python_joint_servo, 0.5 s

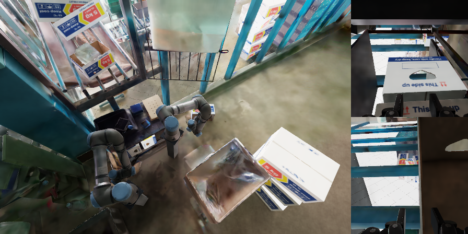R joints -26 17 84 255 66 -87, -45 -934 200, -6 -100 5, 2 -5 -100, 36. L joints 47 -8 133 -119 139 -86, 212 9 414, -7 -99 -8, 0 8 -100, 36. Camera -371 214 2070, 27 -41 -87, -84 -54 0
right.servo_j([-0.460, 0.296, 1.461, 4.453, 1.155, -1.523])
right.gripper.move(0.036)
left.servo_j([0.815, -0.145, 2.326, -2.076, 2.425, -1.492])
left.gripper.move(0.036)

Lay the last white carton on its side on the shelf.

right.servo_j([-0.459, 0.290, 1.467, 4.451, 1.155, -1.524])
right.gripper.move(0.007)
